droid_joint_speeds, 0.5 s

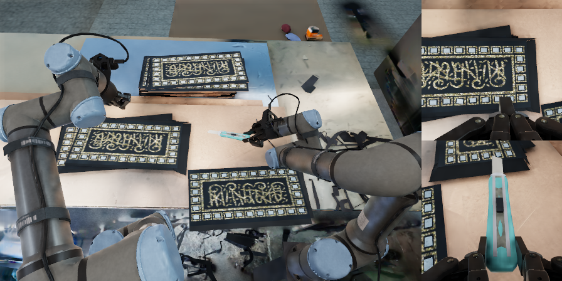R joints -69 -108 -126 -6 130 -49, 497 -120 136, 13 74 -67, 99 -17 0, 32. L joints -62 -69 -106 -80 75 26, 445 357 387, 34 -12 -93, -4 -99 11, 0. Camera -99 45 1055, 53 -1 -85, 3 -100 3

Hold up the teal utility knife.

[0.00, 0.00, 0.00, 0.00, 0.00, 0.00, 1.00, -0.95, -0.79, 0.30, 0.21, 0.26, -0.75, 1.00]
